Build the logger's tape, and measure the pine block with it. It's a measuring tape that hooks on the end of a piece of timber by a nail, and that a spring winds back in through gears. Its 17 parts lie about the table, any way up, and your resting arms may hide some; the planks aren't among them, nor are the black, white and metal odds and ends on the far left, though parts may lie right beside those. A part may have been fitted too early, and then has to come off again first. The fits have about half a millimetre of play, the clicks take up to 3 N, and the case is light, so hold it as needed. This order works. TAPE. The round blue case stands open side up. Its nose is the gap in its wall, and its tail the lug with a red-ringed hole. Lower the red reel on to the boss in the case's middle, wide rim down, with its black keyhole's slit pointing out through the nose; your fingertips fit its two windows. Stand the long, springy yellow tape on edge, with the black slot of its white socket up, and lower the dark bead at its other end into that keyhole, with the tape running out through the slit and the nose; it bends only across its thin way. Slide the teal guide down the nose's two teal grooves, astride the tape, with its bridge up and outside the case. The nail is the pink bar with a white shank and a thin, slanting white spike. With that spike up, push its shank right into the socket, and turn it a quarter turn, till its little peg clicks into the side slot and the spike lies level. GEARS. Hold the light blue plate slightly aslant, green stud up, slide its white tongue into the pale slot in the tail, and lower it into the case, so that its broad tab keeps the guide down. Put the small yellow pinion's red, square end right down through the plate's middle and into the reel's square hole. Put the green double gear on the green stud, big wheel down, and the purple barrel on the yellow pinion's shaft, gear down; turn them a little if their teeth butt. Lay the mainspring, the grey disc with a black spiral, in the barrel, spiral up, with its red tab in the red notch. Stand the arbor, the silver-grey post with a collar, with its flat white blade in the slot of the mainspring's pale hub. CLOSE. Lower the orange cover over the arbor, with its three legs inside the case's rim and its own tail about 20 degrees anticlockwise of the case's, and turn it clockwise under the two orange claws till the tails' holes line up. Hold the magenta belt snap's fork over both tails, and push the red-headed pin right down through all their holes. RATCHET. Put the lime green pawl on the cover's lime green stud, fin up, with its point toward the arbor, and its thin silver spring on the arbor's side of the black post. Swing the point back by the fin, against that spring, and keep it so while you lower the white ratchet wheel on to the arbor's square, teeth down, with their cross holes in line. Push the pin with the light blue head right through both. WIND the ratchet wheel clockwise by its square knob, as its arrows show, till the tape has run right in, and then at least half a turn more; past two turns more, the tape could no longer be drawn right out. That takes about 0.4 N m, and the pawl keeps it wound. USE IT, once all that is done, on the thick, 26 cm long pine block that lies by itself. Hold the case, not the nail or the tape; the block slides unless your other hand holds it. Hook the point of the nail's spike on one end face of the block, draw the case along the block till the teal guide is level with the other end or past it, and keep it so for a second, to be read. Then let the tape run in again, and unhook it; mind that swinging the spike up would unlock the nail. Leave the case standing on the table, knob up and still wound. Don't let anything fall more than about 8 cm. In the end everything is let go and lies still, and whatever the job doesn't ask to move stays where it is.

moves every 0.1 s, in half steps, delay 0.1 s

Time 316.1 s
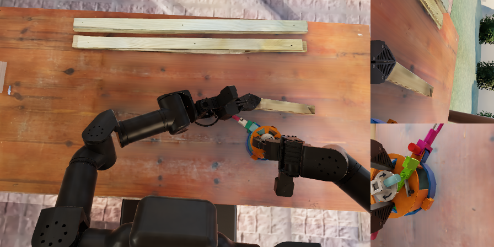C577 R570763295503593536400501506055e625677218 L568774335584545530534501406000e438721280

R486504495 L469566493495498514500
R486502495 L469566493495498514500
R486502495 L469566491495498514500
R486500497 L469566491495498514500
R486500497 L469566491495498514500
R488500497 L469566491495498514500
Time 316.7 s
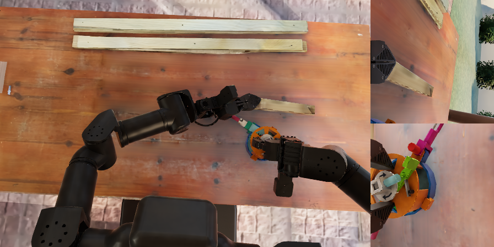C577 R569764295503594535400501506055e625677218 L568774335584544530533501406000e438721280

R494500497 L469566493495498514500
R494500497 L469566491495498514500
L469566491493498515500
L469566491493498515500
